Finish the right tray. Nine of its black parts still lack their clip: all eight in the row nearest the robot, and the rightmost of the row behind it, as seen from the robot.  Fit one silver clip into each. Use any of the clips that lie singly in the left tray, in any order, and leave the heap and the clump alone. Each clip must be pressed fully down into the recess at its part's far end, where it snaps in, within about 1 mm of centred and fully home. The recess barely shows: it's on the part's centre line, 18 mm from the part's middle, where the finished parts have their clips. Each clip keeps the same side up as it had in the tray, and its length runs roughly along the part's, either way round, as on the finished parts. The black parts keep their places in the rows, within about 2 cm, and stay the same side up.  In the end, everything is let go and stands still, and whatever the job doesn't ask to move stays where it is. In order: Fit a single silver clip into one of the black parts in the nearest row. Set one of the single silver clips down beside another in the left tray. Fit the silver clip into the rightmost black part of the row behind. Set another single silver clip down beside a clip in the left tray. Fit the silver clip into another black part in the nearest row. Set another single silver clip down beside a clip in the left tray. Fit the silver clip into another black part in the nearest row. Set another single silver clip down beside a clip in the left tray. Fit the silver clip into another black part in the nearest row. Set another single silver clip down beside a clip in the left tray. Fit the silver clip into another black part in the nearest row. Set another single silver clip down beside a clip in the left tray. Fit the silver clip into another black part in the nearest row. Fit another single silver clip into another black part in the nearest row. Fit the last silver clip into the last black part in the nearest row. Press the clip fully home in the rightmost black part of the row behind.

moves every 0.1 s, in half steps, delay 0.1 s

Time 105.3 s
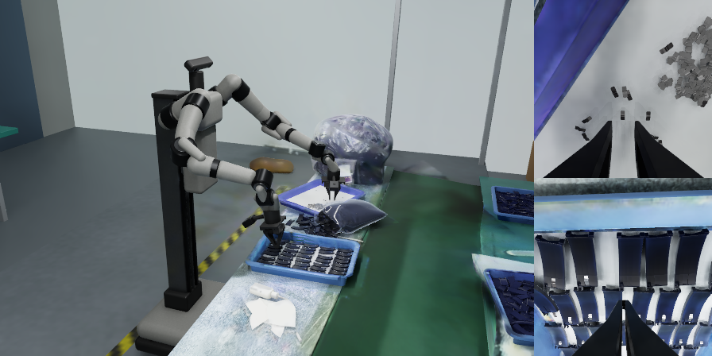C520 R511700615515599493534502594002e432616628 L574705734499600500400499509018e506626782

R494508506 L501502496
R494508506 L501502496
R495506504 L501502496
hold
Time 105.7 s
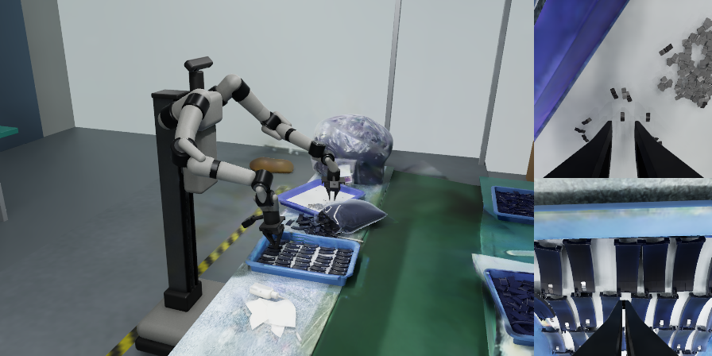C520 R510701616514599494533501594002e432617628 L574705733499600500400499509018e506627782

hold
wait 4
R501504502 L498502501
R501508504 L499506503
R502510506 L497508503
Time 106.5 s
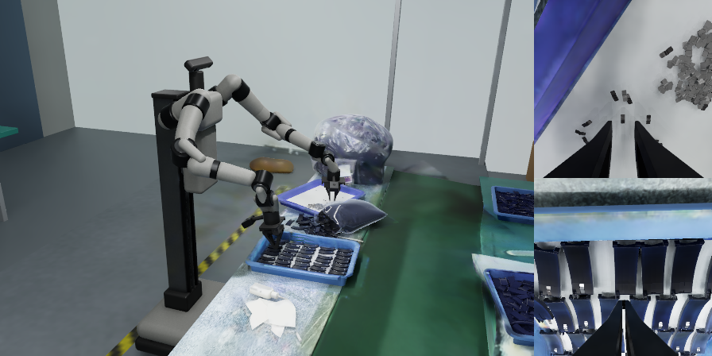C520 R510702616514599494533501594002e432617628 L574705733499600500400499509018e506627782

R503510501 L499506503
R501510497 L499506503
R501510497 L501506502
R502508499 L500506500
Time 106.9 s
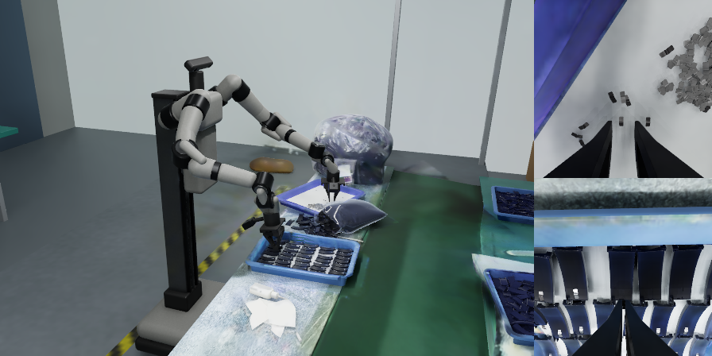C520 R510704617514599494532501595002e433618629 L574707733499600500400499509018e506628782

R504508499 L500504500
R503510497 L499504498
R501508497
R501508497 L500504500
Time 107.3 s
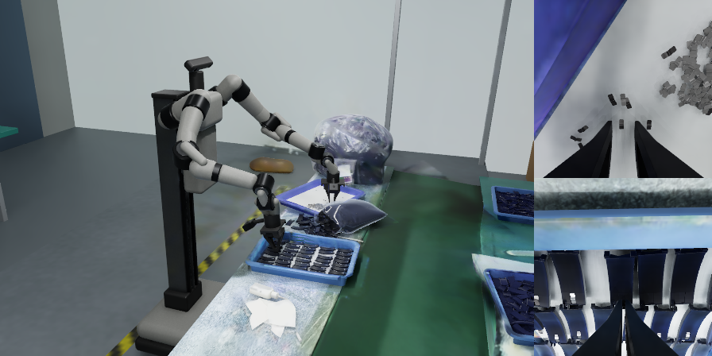C520 R511705617513599494532501595002e434619629 L574708733499600500400499509018e506628781

R505508496 L500504500
R505508496 L500504500
R504506499 L500504500
R501506497 L497504499
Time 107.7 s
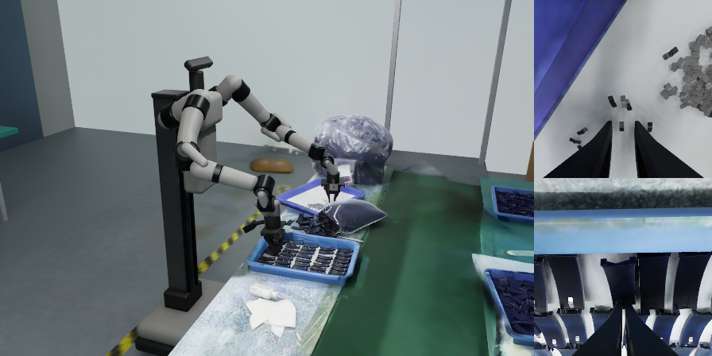C520 R511706617513599494532501595002e434620630 L574708733500600500400500509018e506628781

R501506497 L497504499
R501504497 L498504501
R503502497 L498504501
R503502497 L496504499
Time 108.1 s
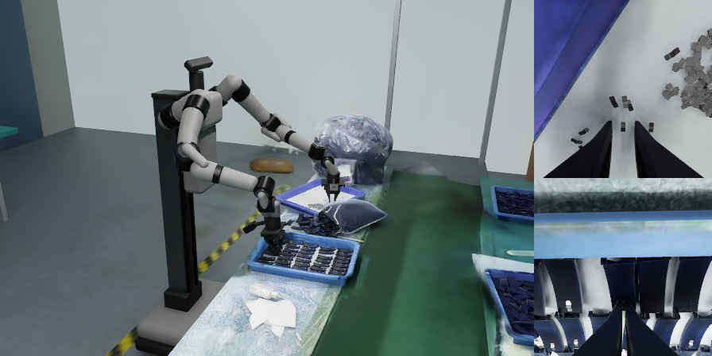C520 R511707617513599494532501595002e434621630 L575708733500600500400500509018e506628781

L496504501
L498504501
L498502501
L496504499
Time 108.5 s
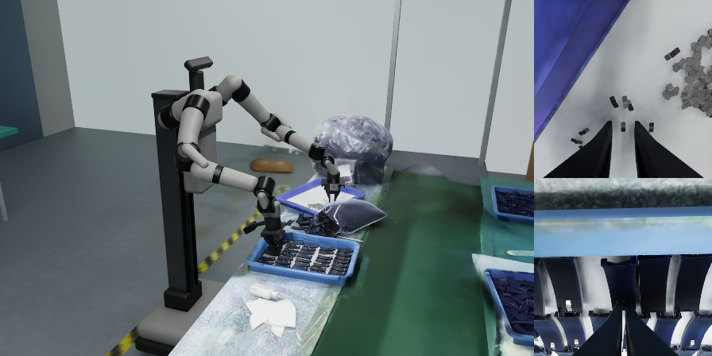C520 R512707616514599494533501594002e434621630 L575708733500600500400500509018e506628781

L498504501
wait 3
L498502501
L498502501
R499498498499500498510 L498502501500500500488
R499498496499500498510 L498504501500500500488
R494484494500500500507 L496504501
R495468493 L496502501
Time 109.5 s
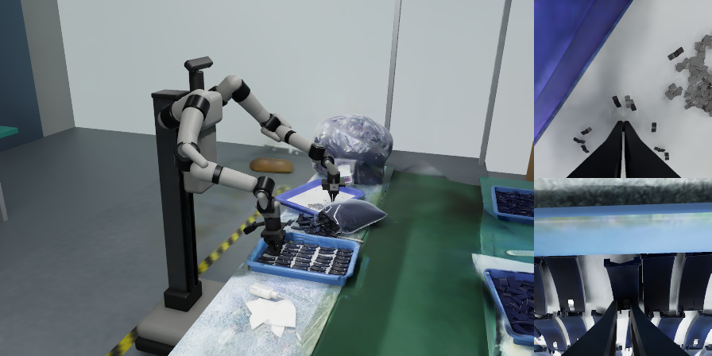C520 R511707616514599494533501594011e434620629 L575708733501600500400501509002e506628781

R500444500 L496502501
R504424505499496503500 L498502501
R514420527499490503500 L497490499
R516430545499488503500 L498474501
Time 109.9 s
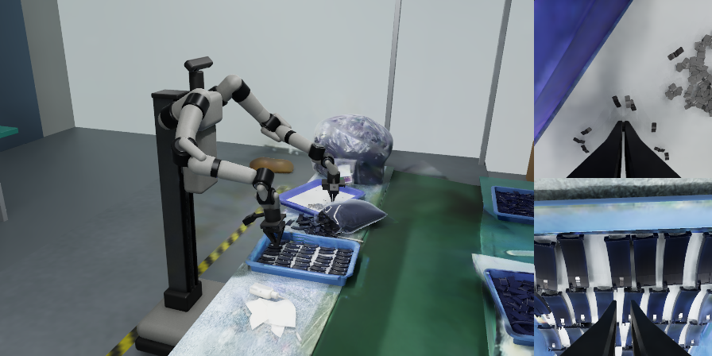C520 R512695618514599495532500595011e433615628 L575708733501600500400501509002e506628782

R516454567499488504500 L493468498501512502500
R518468572499488504500 L496464499500522500500
R523480577499488504500 L485466499499542498500
R529486585501486504500 L471466498501556497500
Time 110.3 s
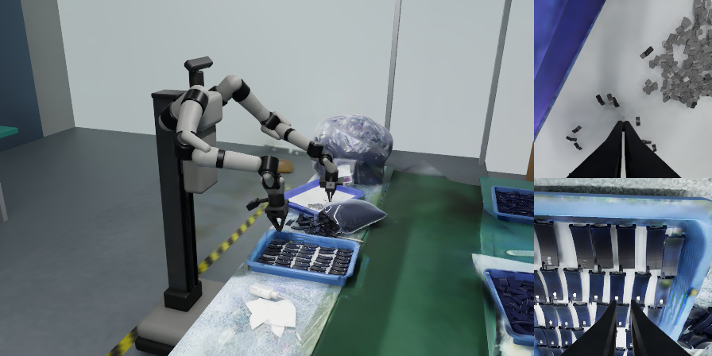C520 R515690632509599496525501597011e436611628 L571704732499600499403500526002e505626787

R529490585501486504500 L453476498502560499500
R528492583501488502500 L446478498502562499500
R527492582501490502500 L444482497501564497500
R526492582499488503500 L447486496501564497500
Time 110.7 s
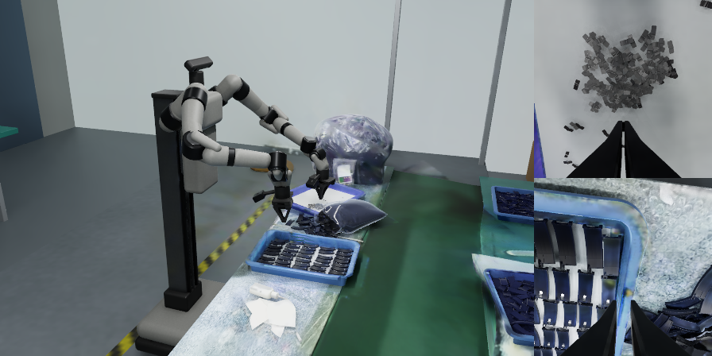C520 R519689647507600498518501598011e443611631 L560702731498600500422498562002e503621795

R527490582499488503500 L449490495499564496500
R529490581501490504500 L448490491499564496500
R527492580501492504500 L453496494501564496500
R527494582501492502500 L461500491499564496500
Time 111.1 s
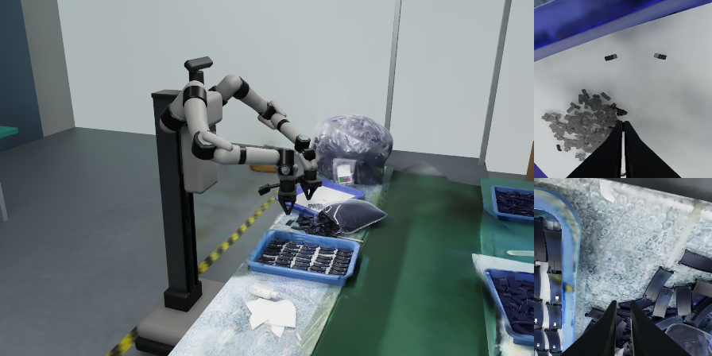C520 R524689665503600499510501599011e451613636 L545703729498600501464499593002e502617800

R523494575500492500500e533516526 L472504493499554496500
R521492563e527516522 L481508494499544496500e499508496
R510496535 L495510498501528497500e500512494
R501498515 L500510494499518498500
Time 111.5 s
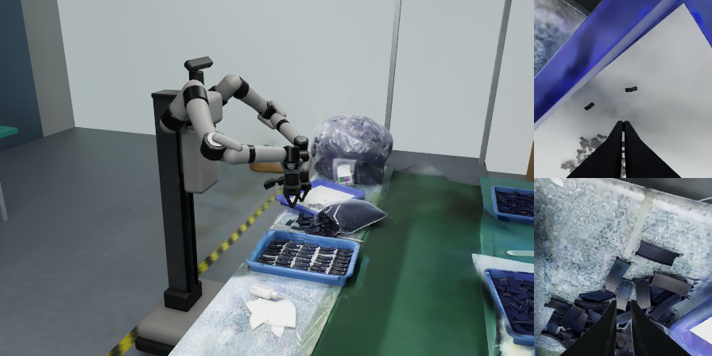C520 R528688677504600499507501600011e457615640 L539705728499600501496499600002e502617800

L504506494497510499500
L507502495
R497502497 L509500495
R497502497 L509500495
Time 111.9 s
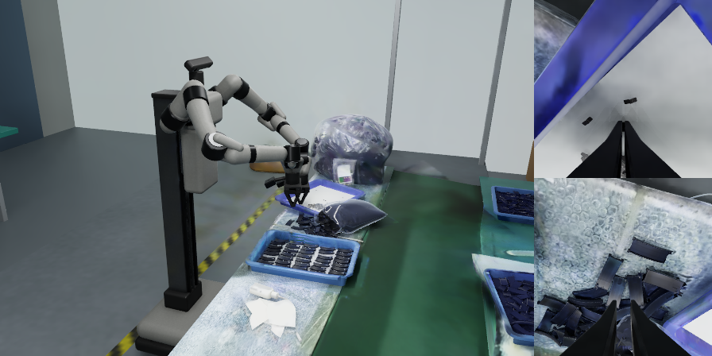C520 R528688677504600499507501600011e457615640 L539708728498600501500499600002e502619799

L509496495
L507494495
L507494495
L507494495
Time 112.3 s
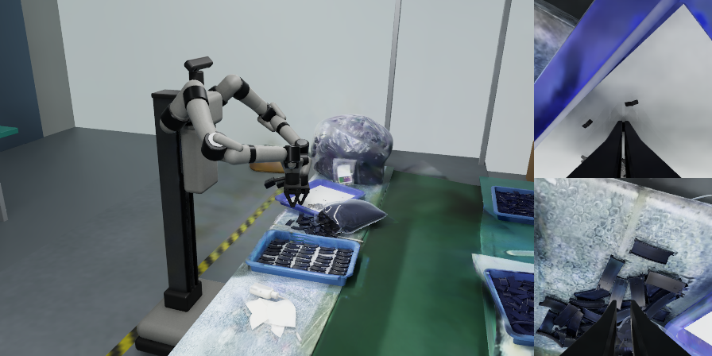C520 R528688677503600499507501600011e457615640 L539708728498600501500499600002e502619799

L507494495
L507494495
L507494495
L506494498
L504496499
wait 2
R499500503500500500507 L502498499500500500517
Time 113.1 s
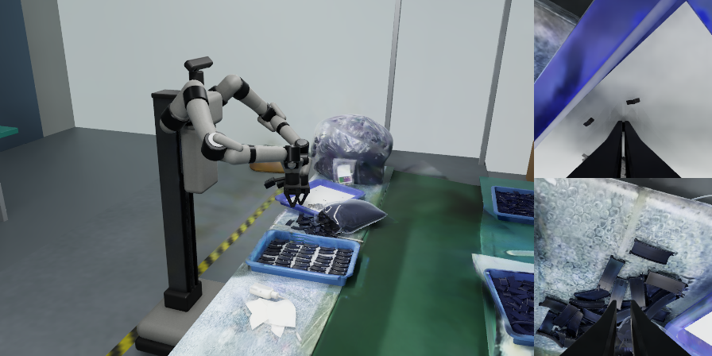C520 R528688677503600499507501600011e457615640 L539708728499600500500500600002e502619799

R500500500500500500507 L502498499500500500517
R500500500500500500505 L504486501500488500510
L505476502500476500500
L516468514502458499500
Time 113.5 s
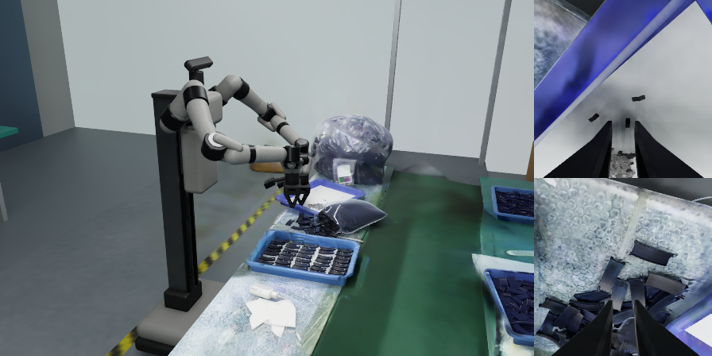C520 R527688677503600499507501600017e457615640 L540705726499600499492501600018e501618800

L528470526504442499500
L541472538504436501500
L547478541503434503500
L552484543503434501500
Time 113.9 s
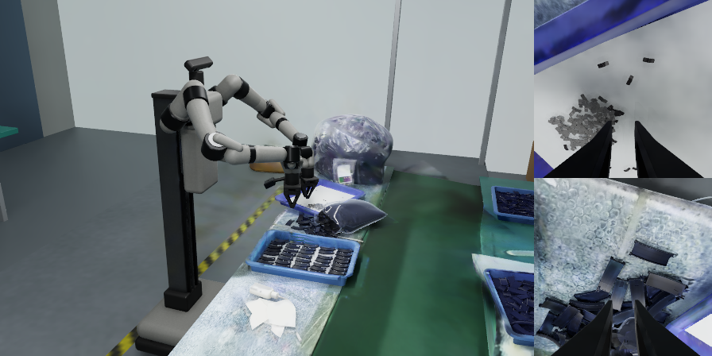C520 R527688677503600499507501600017e457615640 L549699731501600499449501586018e501616803

L549490542501434502500
R507498521 L545496541501434504500
R512498540 L547498541502434506500
R518500574503496501500 L548498538502434506500e505526483
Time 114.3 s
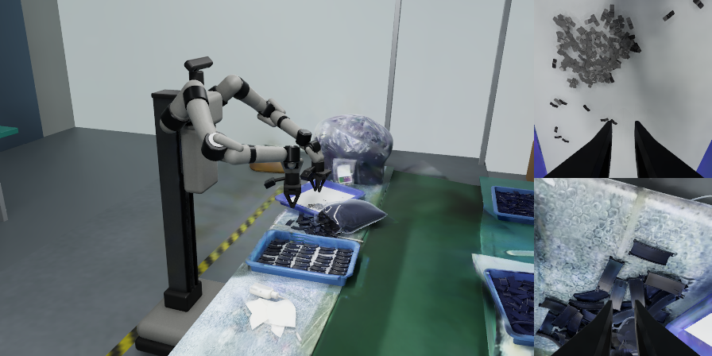C520 R528689680503600499507501600017e459616642 L562696740502600500415502552018e501617802

R523498587 L545498530499436504500e507526478
R531494608500494500500 L537502527499446504500
R534494624501494502500 L533504526499454504500
R536496634 L528498518499470503500
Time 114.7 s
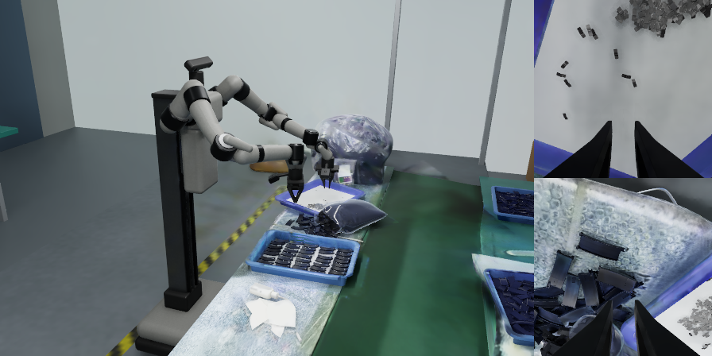C520 R533689699501600499505501600017e467618652 L572695747501600500401501514018e502620798

R536500634502494499500 L522498513499482503500
R529524615502492499500 L508500505499492504500
R521548599
R509560567501496504500e524518572 L495500498
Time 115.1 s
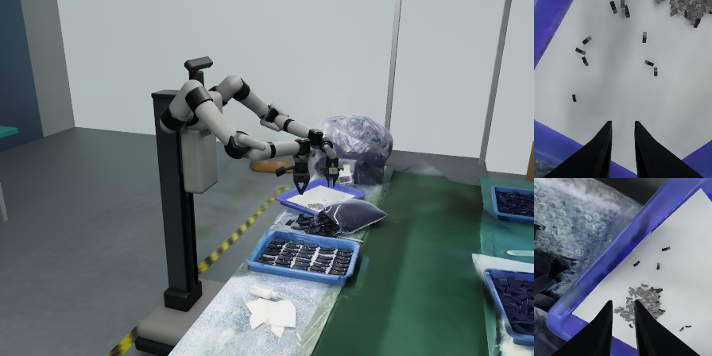C520 R539694721501600498502502600017e476622667 L575695748501600500400501506018e503621796

R504558545503496503500e517514558 L496502499
R504542524 L496502501
R497534516
R499514509
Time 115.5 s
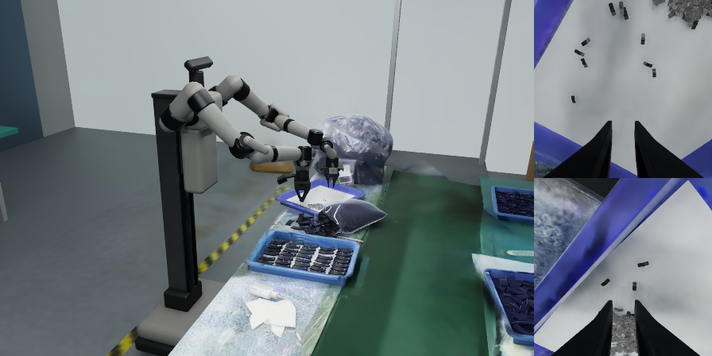C520 R540703725500600498501502600017e479625676 L574695748500600500400500506018e504621796

R498502507 Le504490499
R501498508 Le504490499
R500498506
R500498506
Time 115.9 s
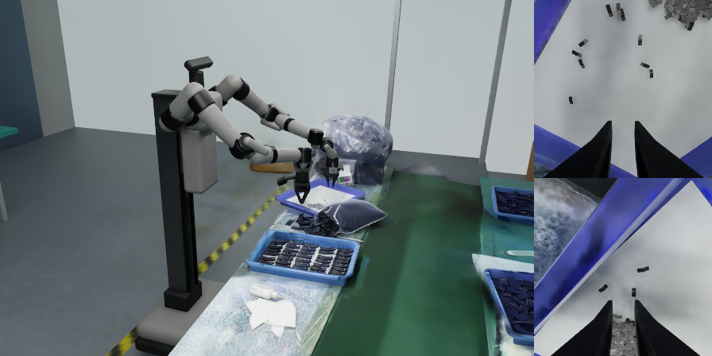C520 R540705726500600498501502600017e479625677 L574695748499600500400499506018e504620796

R498498507
R499498504
hold
hold
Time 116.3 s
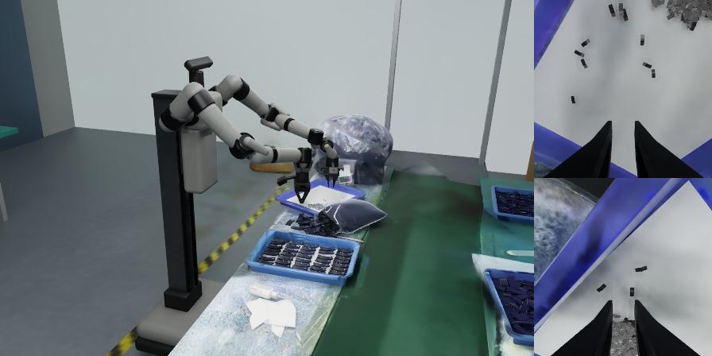C520 R540704726500600499501501600017e479625677 L574695748499600500400499506018e504620796

hold
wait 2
R496504508
R494508513
R496508512
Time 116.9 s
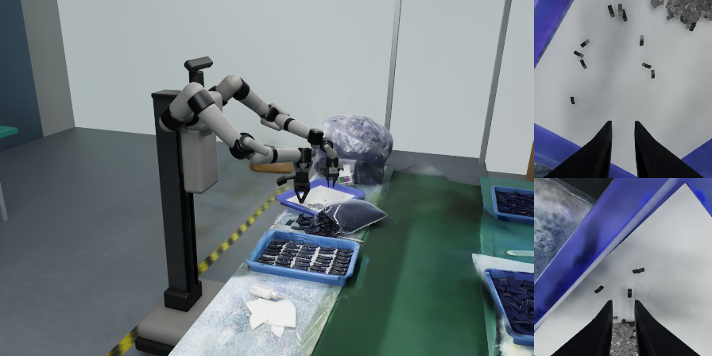C520 R540705727500600499500501600017e479626677 L574695748499600500400499506018e504620796

R499510504
R500510500
R499512496
R501512496
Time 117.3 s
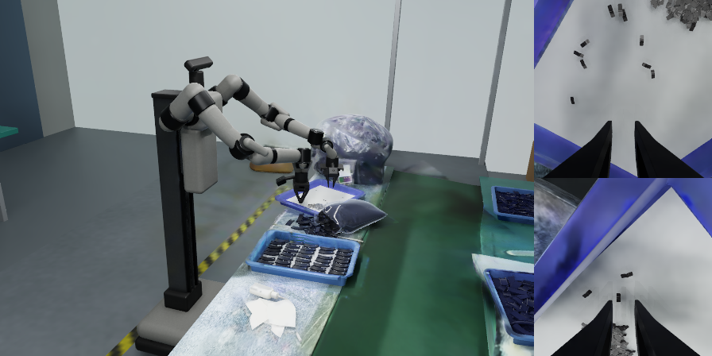C520 R539706729500600500500500600017e479627678 L574695748499600500400499506018e504620796

R501512496
R501510497
R502508499
R499508498
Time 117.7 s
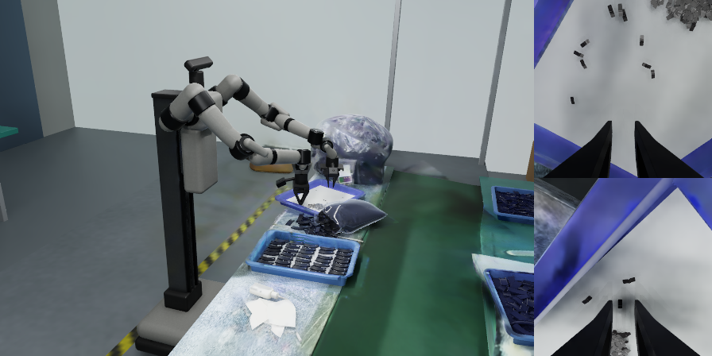C520 R539708728500600499500501600017e479627679 L574695748499600500400499506018e504620796

R499506498
R501506497
R501504497
R501504497
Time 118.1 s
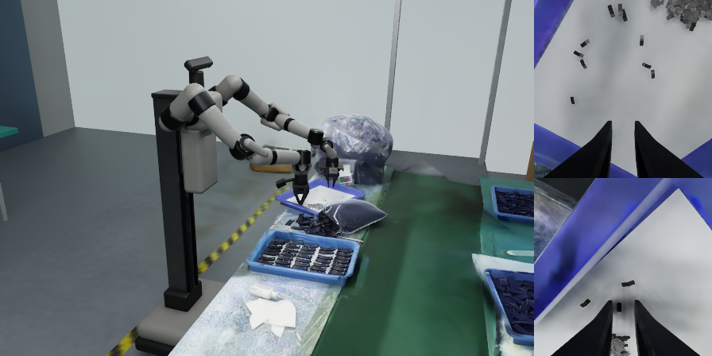C520 R539708729500600500500500600017e479627679 L574695748499600500400499506018e504620796

R501504496
R501504496
R501504496
R501504496
R501504496
R501504496
R499504496
R499504496
R501502496
hold
R501502497500500500488
R501502497500500500488
R499504496498500501495
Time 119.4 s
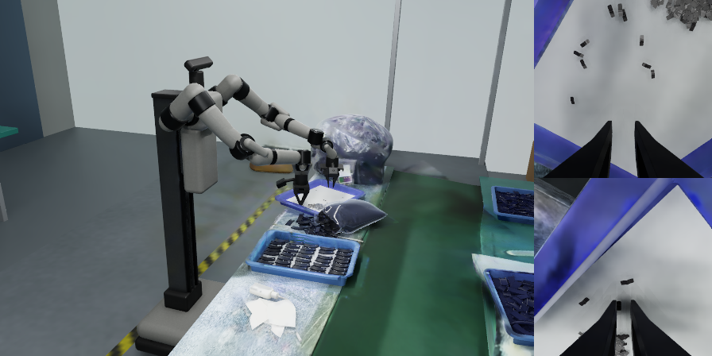C520 R540708729500600500500500600002e479627679 L574695748499600500400499506018e504620796

R497504499
R497504499
hold
R497488499
R497474499
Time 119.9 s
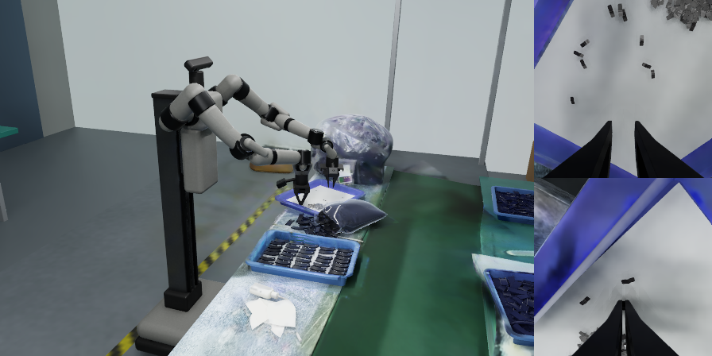C520 R539708729500600500501500600002e479627679 L574695748499600500400499506018e504620796

R499478496
R509484497
R506490500
R504490501
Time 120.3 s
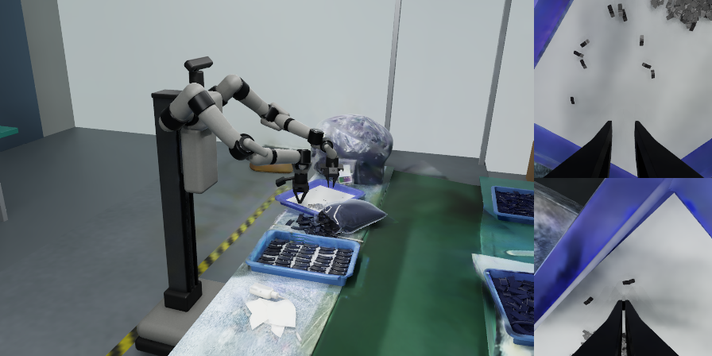C520 R539707728499600499501501600002e479627678 L574695748499600500400499506018e504620796

R506490500
R506490500
R504492501
R501496502
R501496504
hold
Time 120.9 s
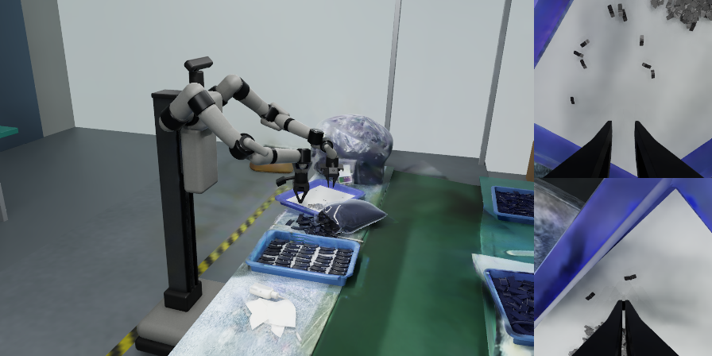C520 R539706728500600499501501600002e479626678 L574695748499600500400499506018e504620796

hold
R499478498
R498458494500502500500
R497438475501504496500
R493436451498506494500
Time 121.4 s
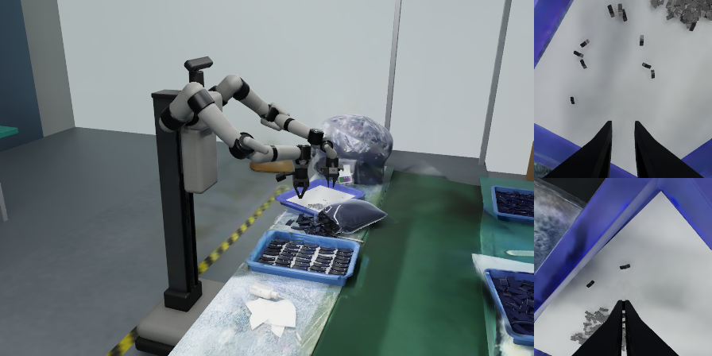C520 R539697729501600501501499600002e477624672 L574695748499600500400499506018e504620796

R481452407496508495500
R475466379496510495500
R469490360495510498500
R469502360497510497500e440472411
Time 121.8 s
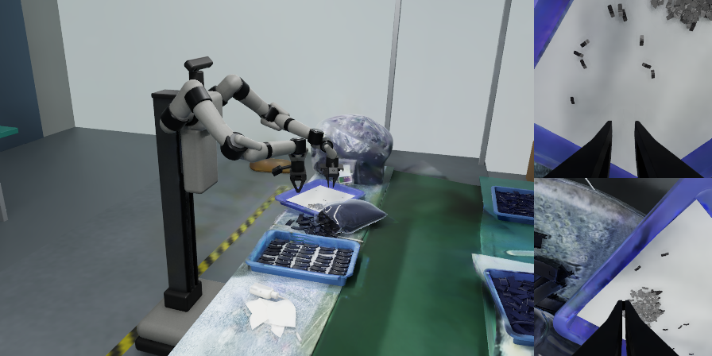C520 R534689708504600498505502600002e469619655 L574695748499600500400499506018e504620796

R466504370501508497500
R467500367499508496500
R469502367499508496500
R468504369499508496500
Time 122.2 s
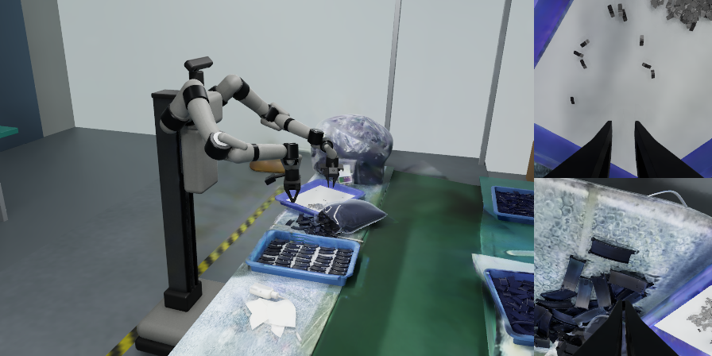C520 R528688683507600498510501599002e457614641 L574695748499600500400499506018e504620796

R464506371499508496500
R459510375499506498500
R459508375501506497500e434500464
R461508376501508497500e438506469
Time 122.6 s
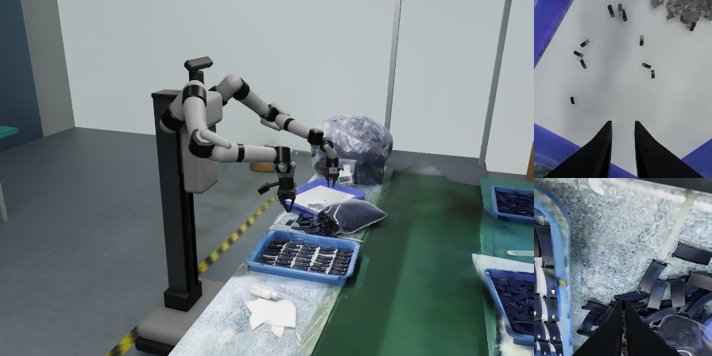C520 R522687657511599497515501599002e445610632 L574695748499600500400499506018e504620795

R456516378500508500500 L495508485
R452520379500506500500 L490514472
R459530392501506497500 L482526451
R464542400501508497500 L479532442
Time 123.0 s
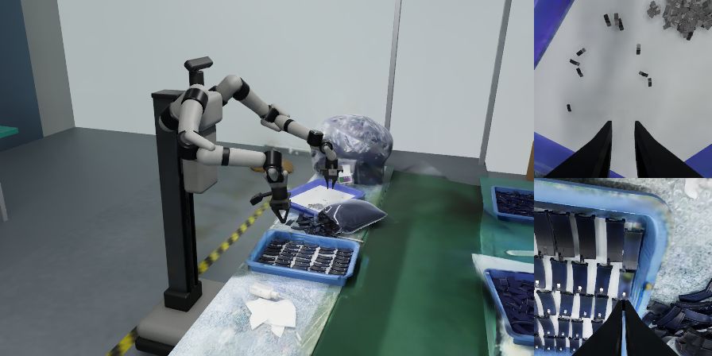C520 R517688632515599495519502598002e436612628 L573697744499600500400499506018e504622793

R467564438503506501500 L480534445
R473572465503504503500 L481536454
R484558491 L487534475
R496542501504504499500 L490530484
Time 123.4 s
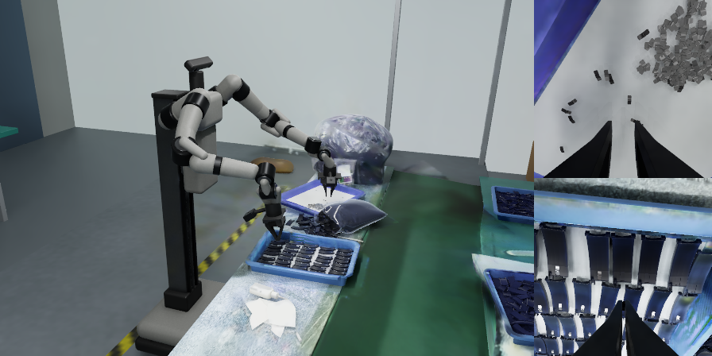C520 R512698623514599495521502598002e433616628 L570702735500600499400500506018e505625788

R504520505 L496516495
R503508501 L498508501
R500506500 L500502500
R500506500
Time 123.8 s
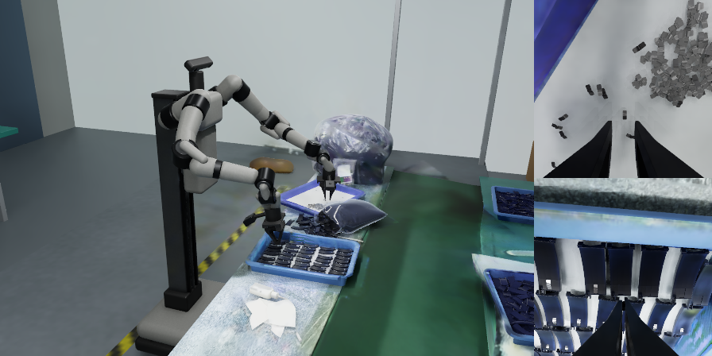C520 R512701623515599496523501597002e433618629 L569705734499600500400499506018e505627786

R500504500
R500504500
R498504501
R498504501
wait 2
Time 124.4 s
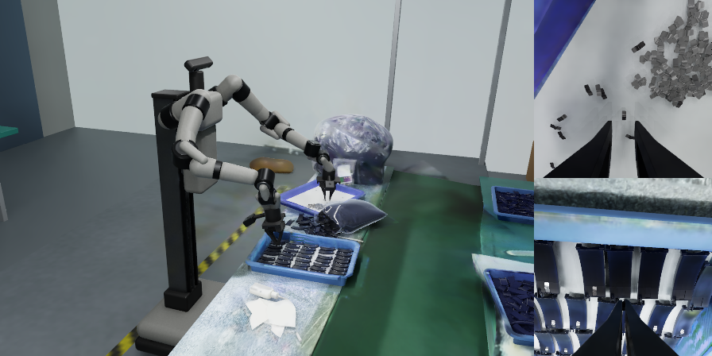C520 R512702623515599496523500597002e433619629 L569705734499600500400499506018e505627786

hold
R499504498 L497504499
R501506496 L497508497
R501508496 L495510498
R502506499 L497508499
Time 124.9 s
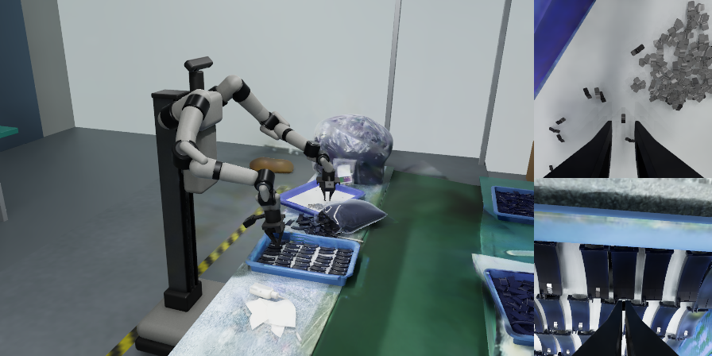C520 R512703622515599496523501597002e433619629 L569706734500600500400500506018e504628786

R501506502 L499506503
R501508502 L499506503
R503508501 L501506502
R503508503 L500506500
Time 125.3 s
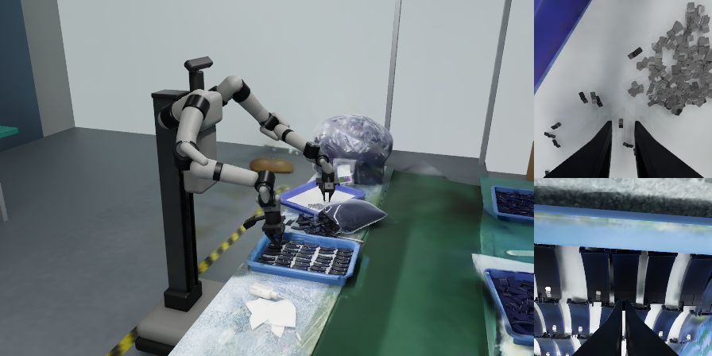C520 R512704622515599496523501597002e433620629 L569707734499600500400499506018e504628786

R503508503 L500506500
R503508501
R503508501 L501504502
R503508501 L501504502
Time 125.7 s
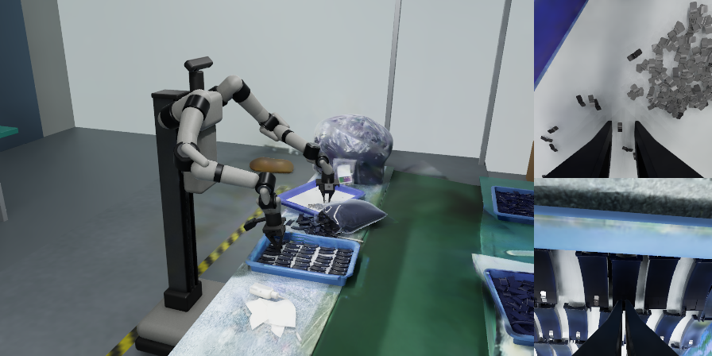C520 R512706622515599496523500597002e434621630 L568708734499600500400499506018e504629785

R503506501 L500504500
R501506502 L500506500
R503506501 L500506500
R503506501 L498504501
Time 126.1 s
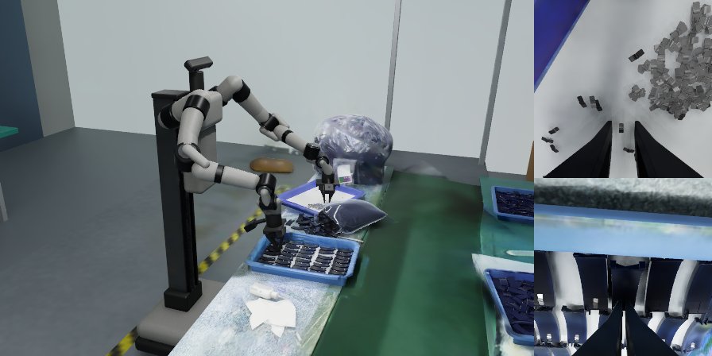C520 R513707622515599496523500597002e435622630 L569708734500600500400500506018e504629785

R501504502 L499504503
L499504503
L499504503
L496504501
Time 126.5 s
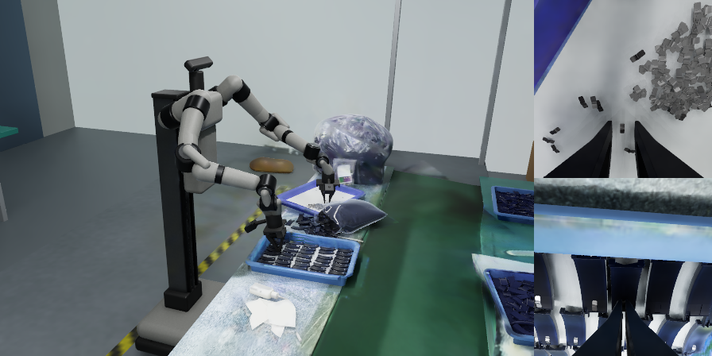C520 R513707622515599496523500597002e435622630 L569708734500600500400500506018e504629785

L496504501
L497504503
L499504503
L499504503
L496504501
L496504501
L499504503
L499504503
L496504501
R500500500500500500510 L497504503500498500488
R499498498500500500510 L497504503500498500488
R499482496500500500507 L494506502
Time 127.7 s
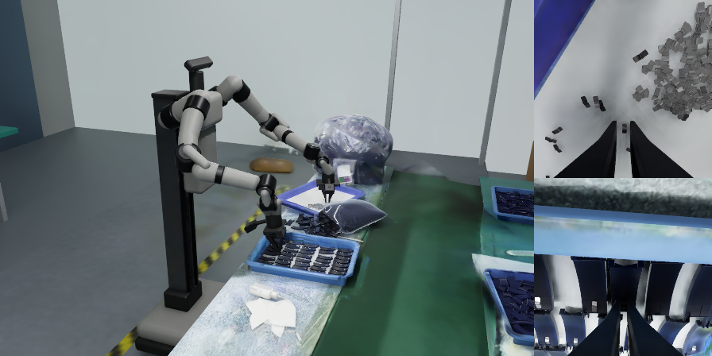C520 R513707622515599496523500597010e435621630 L570708734501600500400501506002e504629785

R497468492 L496504501
R499442498498498501500 L496504501
R504422501494496502500 L494504502
R515420524497494503500 L494488502
